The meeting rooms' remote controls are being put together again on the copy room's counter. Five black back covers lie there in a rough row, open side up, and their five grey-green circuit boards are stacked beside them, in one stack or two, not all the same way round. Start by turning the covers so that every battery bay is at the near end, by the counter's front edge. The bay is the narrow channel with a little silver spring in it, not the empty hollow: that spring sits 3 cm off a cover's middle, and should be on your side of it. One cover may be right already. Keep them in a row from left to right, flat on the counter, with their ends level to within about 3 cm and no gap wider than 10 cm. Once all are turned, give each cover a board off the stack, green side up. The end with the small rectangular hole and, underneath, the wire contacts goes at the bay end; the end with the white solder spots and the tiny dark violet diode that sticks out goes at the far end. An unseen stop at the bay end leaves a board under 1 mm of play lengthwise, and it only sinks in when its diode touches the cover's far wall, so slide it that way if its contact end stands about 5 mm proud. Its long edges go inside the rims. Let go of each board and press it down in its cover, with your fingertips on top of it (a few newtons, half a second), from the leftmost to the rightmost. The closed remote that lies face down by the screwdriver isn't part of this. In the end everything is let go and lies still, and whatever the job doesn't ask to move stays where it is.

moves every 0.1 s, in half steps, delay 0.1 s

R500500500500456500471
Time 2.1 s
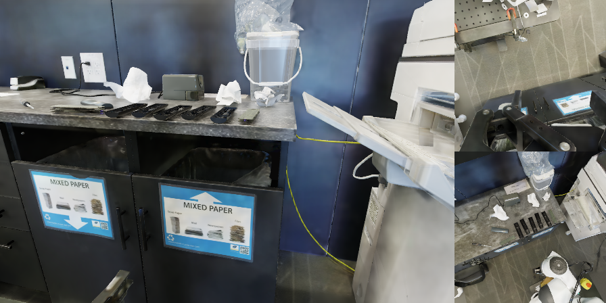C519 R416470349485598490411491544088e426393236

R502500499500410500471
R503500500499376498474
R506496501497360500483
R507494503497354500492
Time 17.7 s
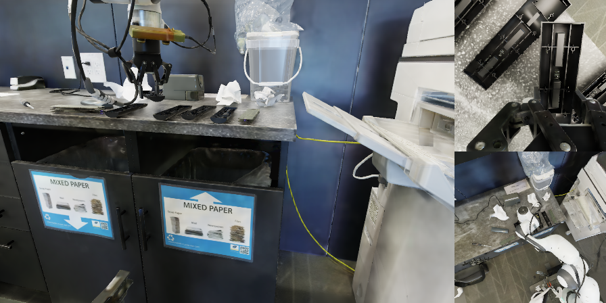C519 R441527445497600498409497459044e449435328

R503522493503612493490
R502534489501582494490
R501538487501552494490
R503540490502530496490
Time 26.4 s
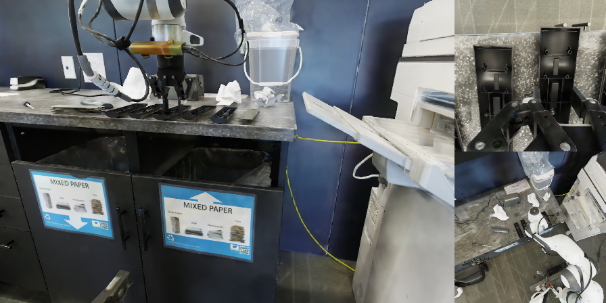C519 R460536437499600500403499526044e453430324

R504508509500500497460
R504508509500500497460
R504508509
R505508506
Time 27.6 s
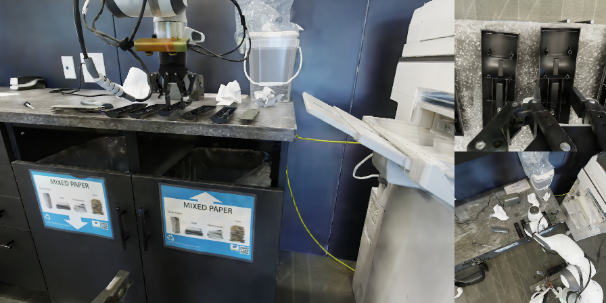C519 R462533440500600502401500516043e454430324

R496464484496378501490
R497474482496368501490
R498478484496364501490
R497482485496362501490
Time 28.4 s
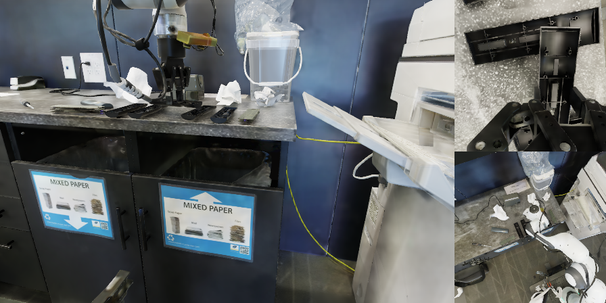C519 R461530440501600501461501408043e459431323

R495480494497360502490
R495480494497362502490
R495480496497362502490e516504496
R495478496498362504490e515504497
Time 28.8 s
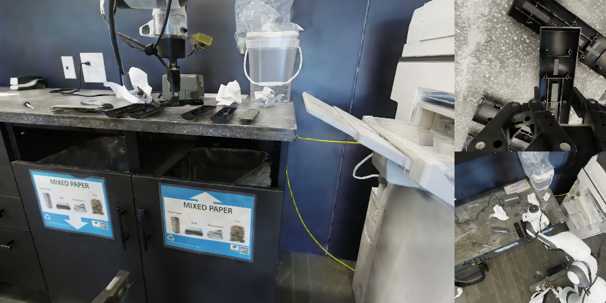C519 R461531439502600501533500406043e463433323

R495478496497360502490
R494476495497360502490
R493490497497388502490
R494502502498416504490
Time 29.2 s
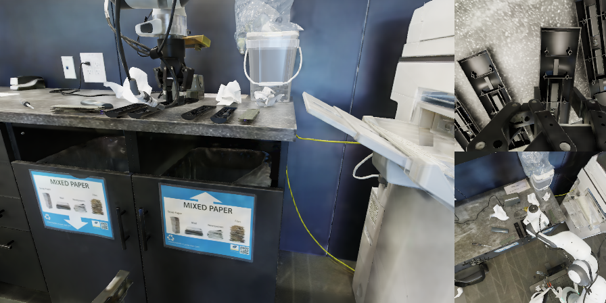C519 R461531439502600501587499450044e464435323

R496504501498448504490
R494506499498472504490
R496502498498486504490e526522499
R494498499500494503490e528520495
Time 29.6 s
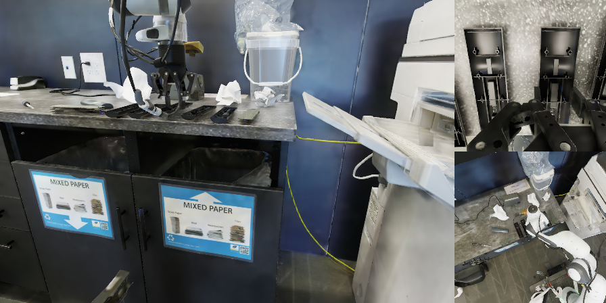C519 R461535440502600500597498476043e465438324

R493496497
R495494496
R496496495
R495502494
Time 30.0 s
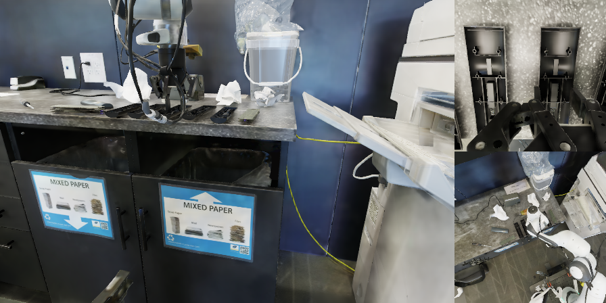C519 R461536440501600501598499479044e468441324

R495504494e520516498
R495504494e519516496
R495504494
R495504494499504506490
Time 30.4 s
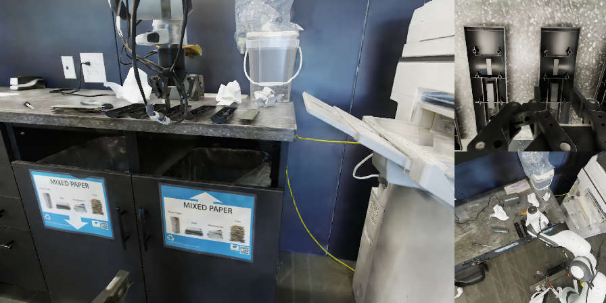C519 R461536440502600501598498479044e469441324

R495504494
R495504494
R495504494
R495504494
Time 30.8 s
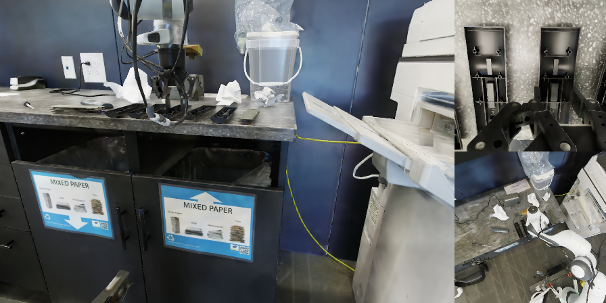C519 R461536440501600501598499479044e470442324

R495504494
R495500494
R495496494
R495496494
R495496494
R495496494497504502519
R495496494497504502519
R495496494497504502519
R496492495498502501512
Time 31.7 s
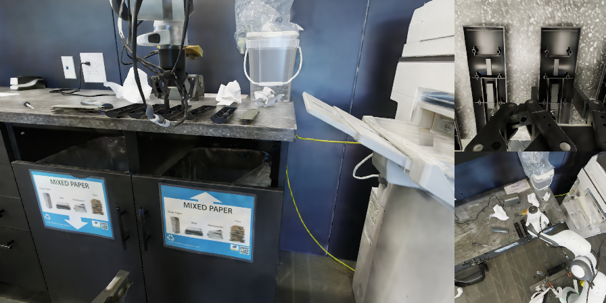C519 R461537440501600500598499479054e470443324

R496484498
R498480497
R498482497
R502490496
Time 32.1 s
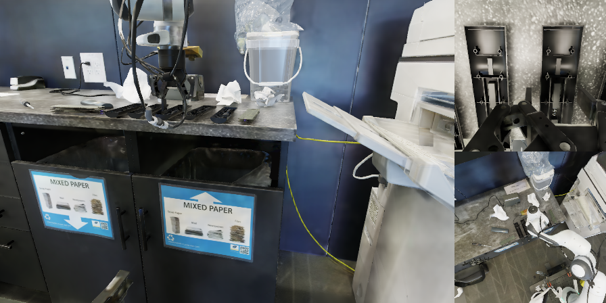C519 R460537440500600500598500478063e470443324

R502496496
R504498495
R502498496
R502498496
R502484496
R502468496
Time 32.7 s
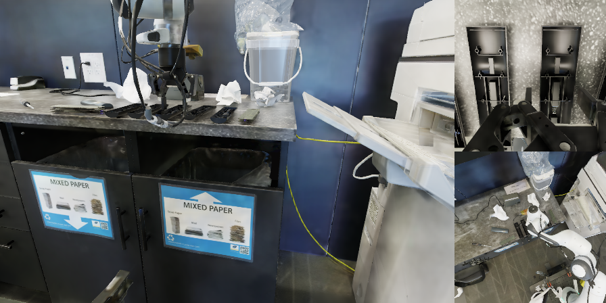C519 R460536440500600500597500478063e471443323

R516462496500502500500e512492489
R528462495500506500500e516496488
R551476495500508503500
R562492497500508503500
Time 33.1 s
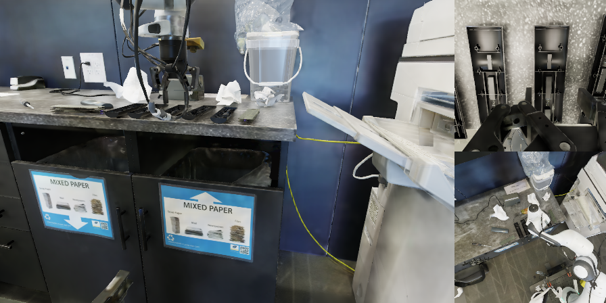C519 R463531439501600500597499477063e472441322

R562502500500506503500
R551506503
R539510506
R531512509502498503500e517532503
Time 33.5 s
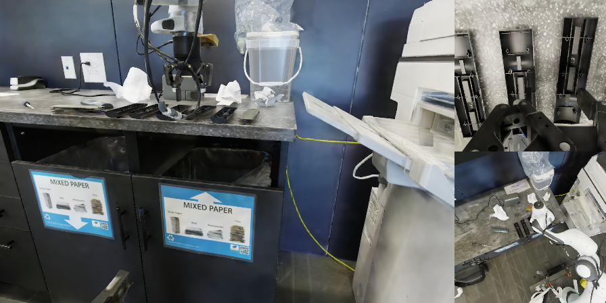C519 R473529438501600499596499472063e475441320

R520512510e515534504
R513514511501500504500
R511514512500502507500
R513514511500502507500
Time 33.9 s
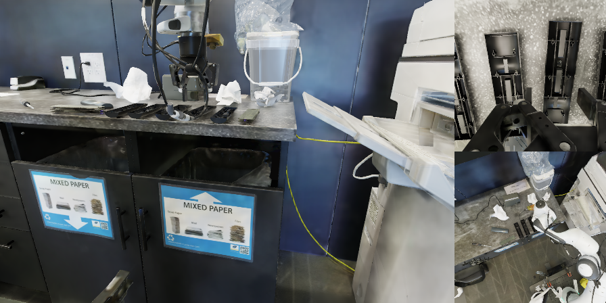C519 R477529437503600500596497472063e476443320

R513514511502502506500
R514514509502502506500
R510514510e514534505
R505512511e511532505
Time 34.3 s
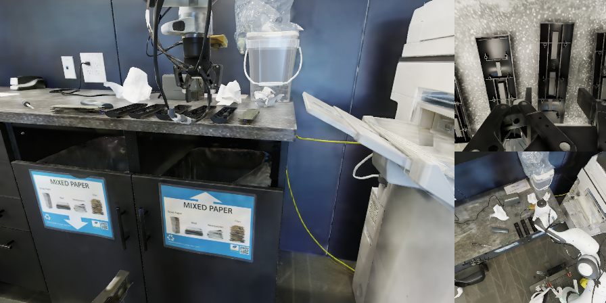C519 R479530437502600499596497471063e477444320

R498512511502500506500
R497514510500502507500
R497512510
R495510511
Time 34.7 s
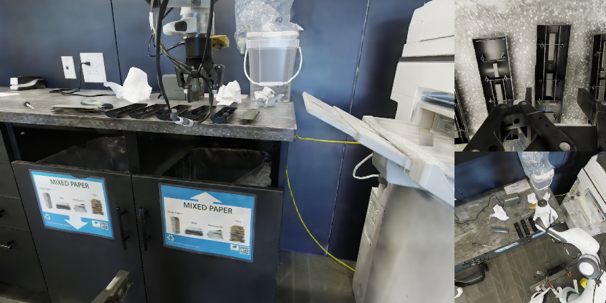C519 R480530437502600500596498471063e478446320

R497510510
R497508507
R498504504
R498500504
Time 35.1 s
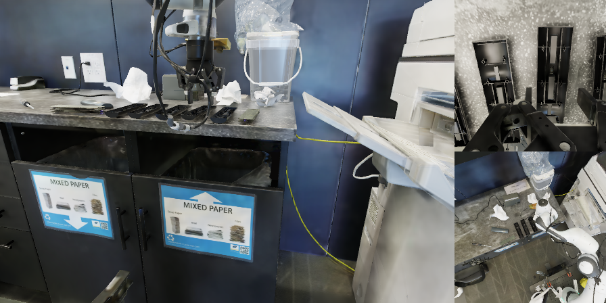C519 R480532438499600500595501470063e479448320

R497498502
hold
hold
hold
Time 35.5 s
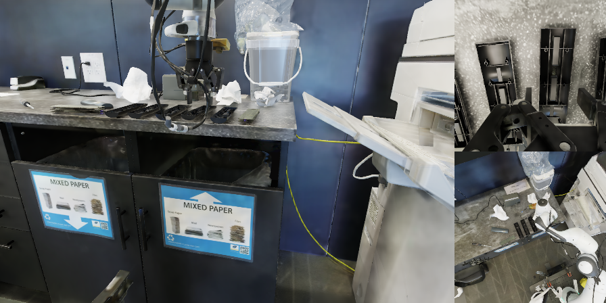C519 R479532439499600500595501470063e478448321

R506500498
R506500498
R503500498
hold
hold
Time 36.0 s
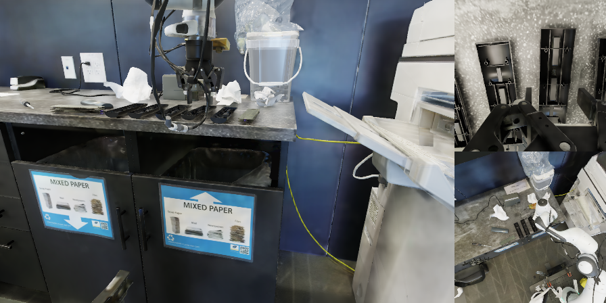C519 R479532439499600500595501470063e478448321

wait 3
R500500493
R499500488
R499512488
R499526488
R499530491
R498532494
R496526501e519516492
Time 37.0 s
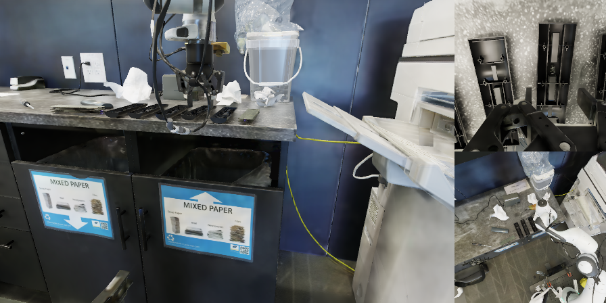C519 R480534437500600498596499471063e479449321

R495520504e520518490
R494514505506502501500
R490506503505502504500
R488502501505504504500
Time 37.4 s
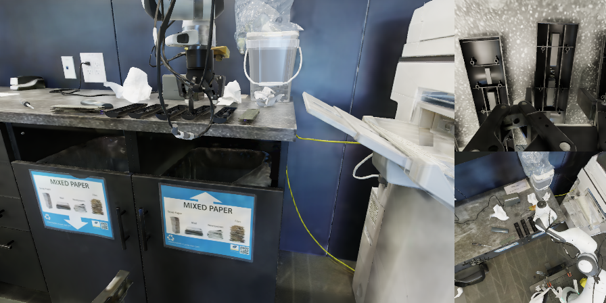C519 R481537437502600498596497472063e479450321

R487498502504504505500
R488498501504504505460
R491500501504504505460
R494502502504502502460
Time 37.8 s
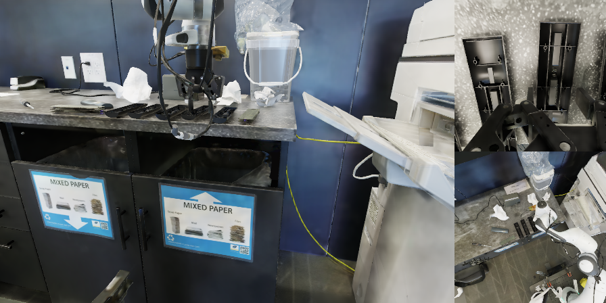C519 R480537437501600499596499471054e480451320

R497504502503502500460
R498504501501500502460
R498504501500500500460
R498504501500500500460
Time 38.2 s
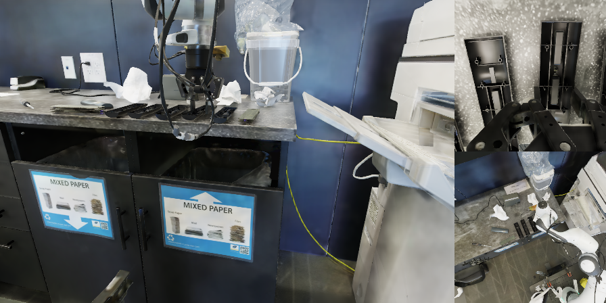C519 R480537437500600500596500471044e481451319

R498504501
R498504501
R498504501
R498504501
R498486501
R498470501
R498450501500514500490
R500430500500530500490
R505434496497572500490
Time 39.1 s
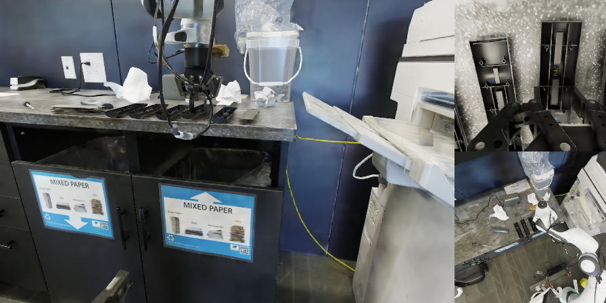C519 R478535438500600501595501467044e481450319

R509446491497610500490
R509460489496634501490
R512470486494646499490
R512476489494652499490
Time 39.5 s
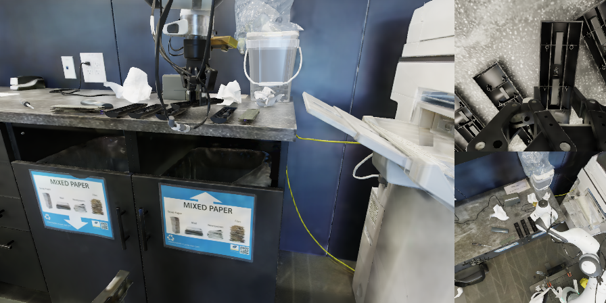C519 R478531439499600502572502430044e481448319

R511476492496654498490
R508474494495654496490
R508472494496654495490e464444501
R508470494496654495490e460440502
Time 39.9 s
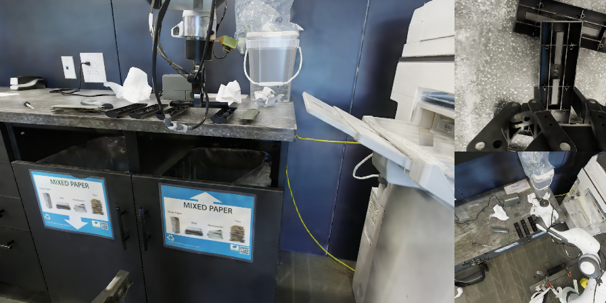C519 R478532438497600501491500400044e479446319

R510468493495654494490
R511464492495654494490
R511464492495654494490
R510466493495652494490
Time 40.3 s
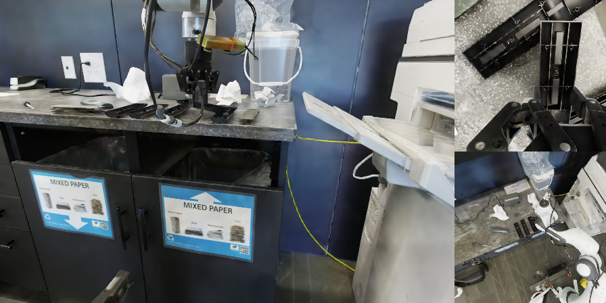C519 R478532438497600500422498438044e476442320

R508466494496652495490
R505480486498622494490
R502490479498588494490e469450491
R501490477498554494490e473454490
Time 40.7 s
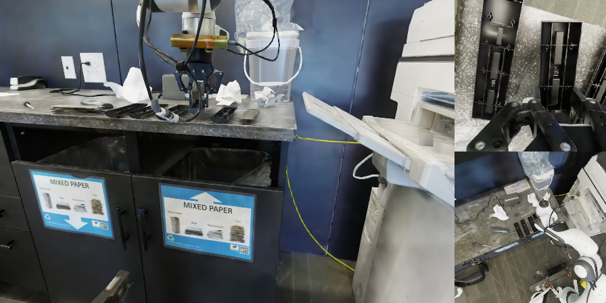C519 R479533438497600500400497505044e473439320

R503492480498528494490
R504488485498514494490
R503486490499506496490
R503486493
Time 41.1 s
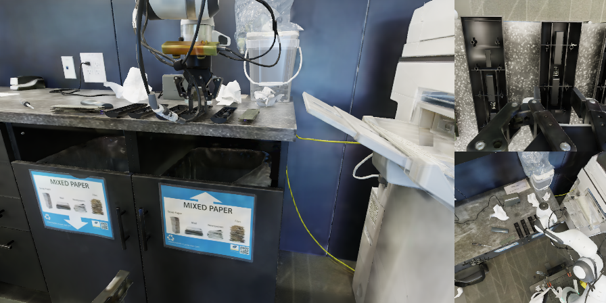C519 R479537436498600500402498522044e472437320

R501486494
R501492494
R501498494
R501500494
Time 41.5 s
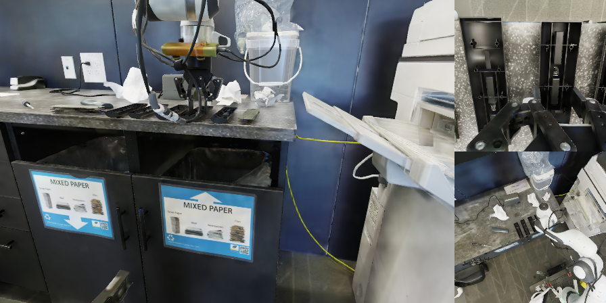C519 R479537436499600500402498522044e472437320

R501498494
R501498494
R501498494
R501498494
R501498494
R501498494
R501498494
R501498494
R501498494
R501496494
R501496494
R501496494
R501496494498500497518
R501496494498500497518
R501496494498500497518
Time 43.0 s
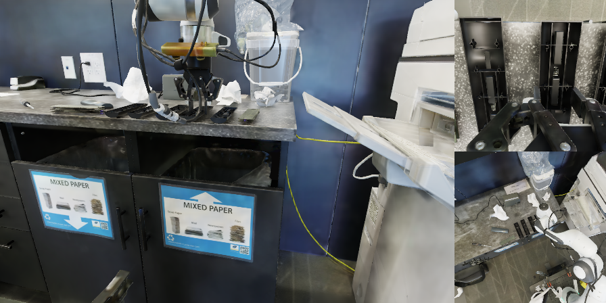C519 R479537436499600500402499522047e472437320

R500490497499500498512
R498482501
R498478501
R501482502
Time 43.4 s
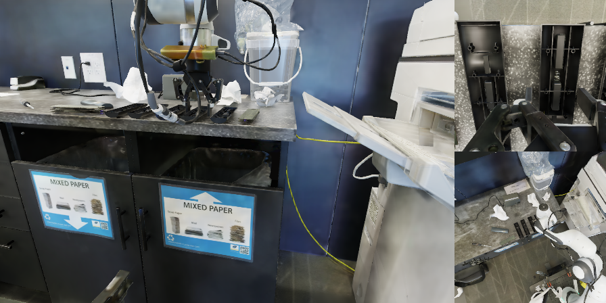C519 R479538435499600500403499523062e471437320

R502486499
R503494498
R502500496
R501504494
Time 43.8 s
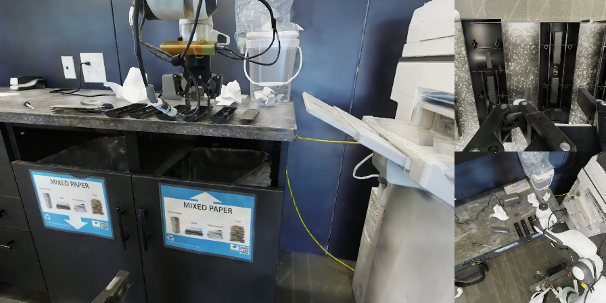C519 R479536436500600501403500523062e471435320

R499504496
R499486496
R498470497
R514460495
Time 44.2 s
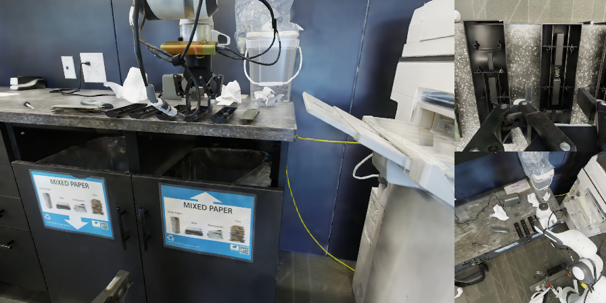C519 R479536435500600500403500522062e471435320

R529458492
R551468485500498500494
R565482480501498502494
R568494481
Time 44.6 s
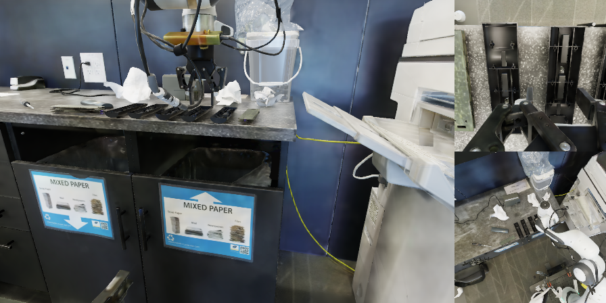C519 R482531434501600499402501522060e470433318

R559500482
R544502486
R532502489
R518502494
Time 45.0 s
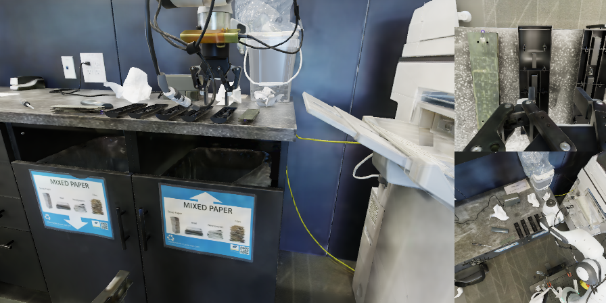C519 R493530431501600499402501521056e474433316

R515504497
R515504497
R518506497501498502500
R519506496
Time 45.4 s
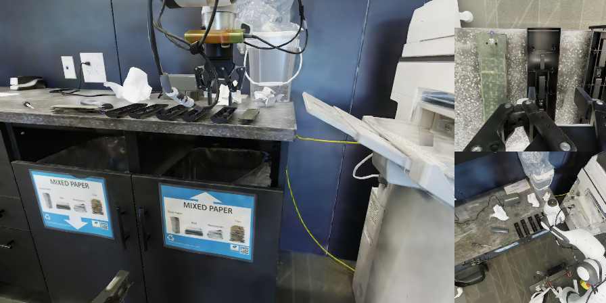C519 R495530430501600499402501521056e475433315

R522506496
R518506497
R512504499
R507504503
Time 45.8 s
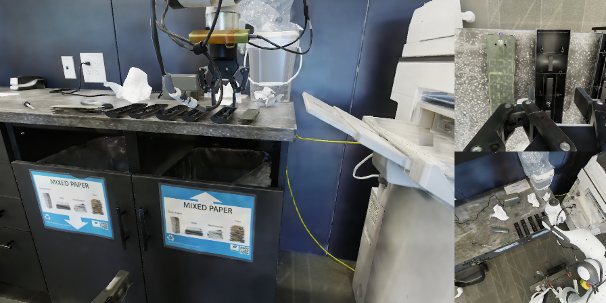C519 R497531429501600499402501521056e475433315

R502504503
R502504503
R502504503
R502504503
R501504504
R499504506
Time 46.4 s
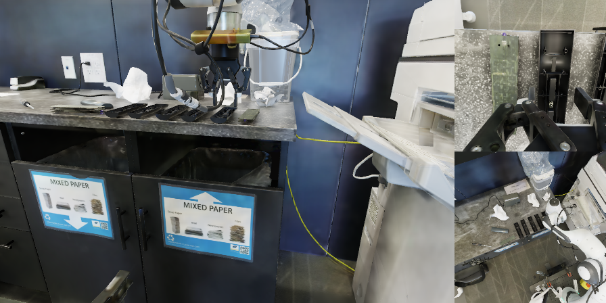C519 R498531429501600499402501521056e476433314

R496504505
R497502507
R499500506
R502500506
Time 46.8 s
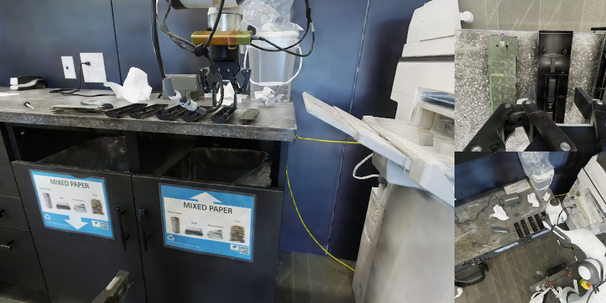C519 R498531429500600499402500520056e476433314

R504500505
R502500503
R504500502
hold
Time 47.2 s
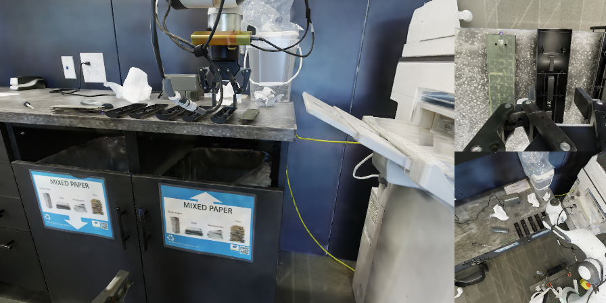C519 R498531429499600500402500520056e476433314

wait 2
R505500506
R505500511
R503514510
R500530507
R496536505
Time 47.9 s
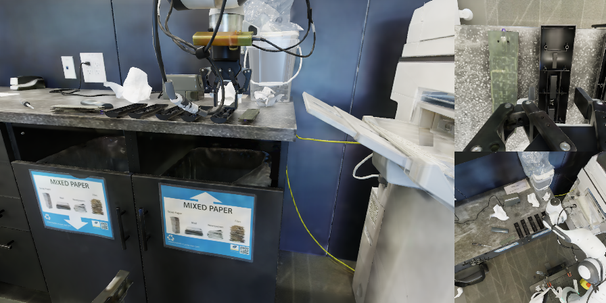C519 R499532430500600500402500521056e477434315

R496534505
R499524506
R499514506
R501506504
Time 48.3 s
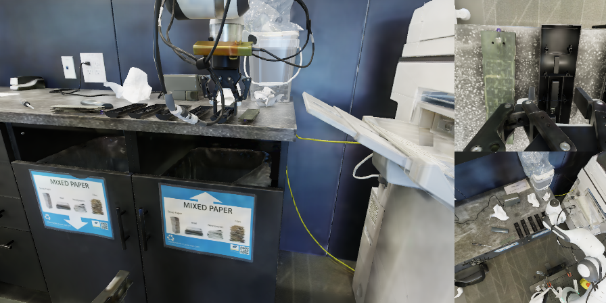C519 R498537430499600500402499520056e478437316

R501502504
hold
hold
R501500504498500497460
R500500503498500497460
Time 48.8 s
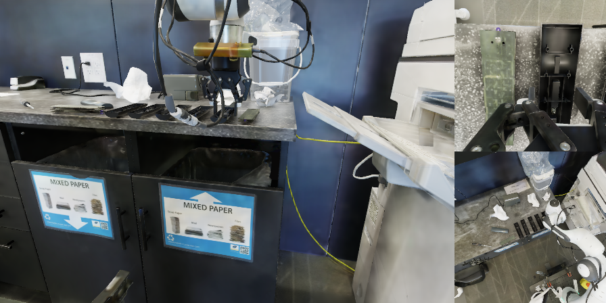C519 R498537430499600500402498520056e478437316

R501502502498500497460
R502502499498500497460
R502502496497500500460
R502502496497500500460
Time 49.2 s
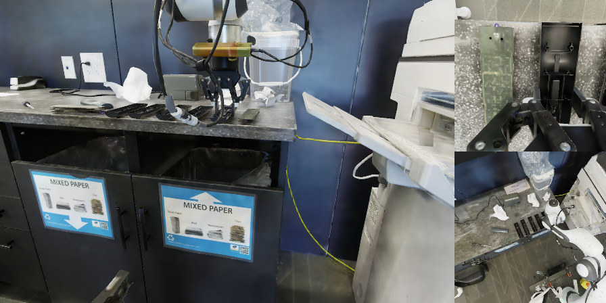C519 R498537431500600501402500520044e477437316

R501502494
R501502494
R501502494
R501502494
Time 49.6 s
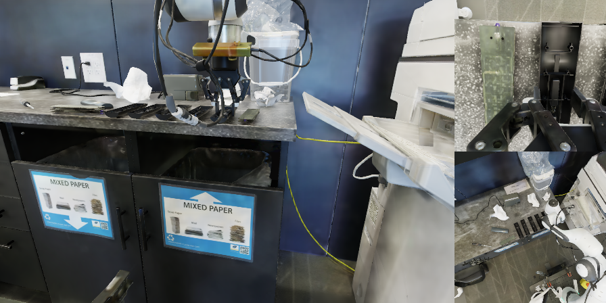C519 R498537431500600500402500520044e477437317

R499476496
R499452498
R497422500501514502490
R494396502501530502490
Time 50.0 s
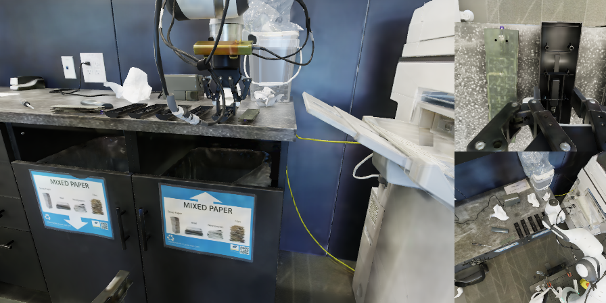C519 R500536431501600499402501521044e476437317

R487410499501574502490
R484434499501614502490
R485464496501640502490
R486482495501652502490e459468505
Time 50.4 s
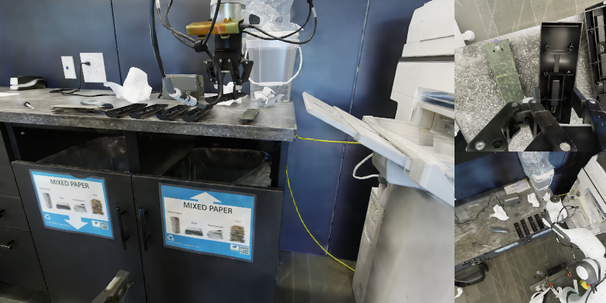C519 R500525431500600499417501555044e474433316

R489488495503658500490e457470506
R492486499503660498490
R493482500503662498490
R493482500504662499490
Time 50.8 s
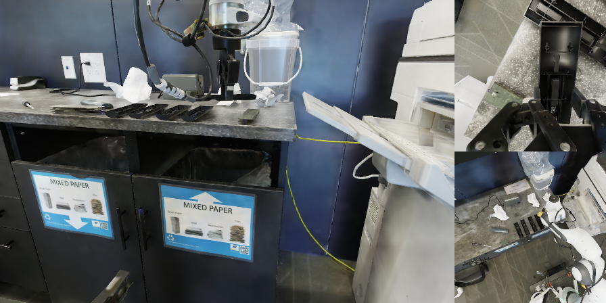C519 R499525430500600498472502596044e469432318

R496484501506664501490
R494486499506662501490
R493488500506662501490
R491488501506662501490
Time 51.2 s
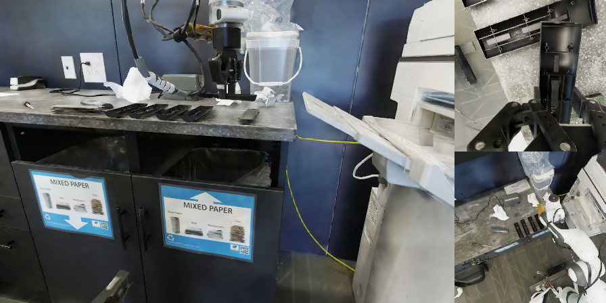C519 R499525430501600498560501580044e465430320

R491488501506664501490
R491490501506664501490e451486511
R491498501504630502490e423490523
R490506503504598502490
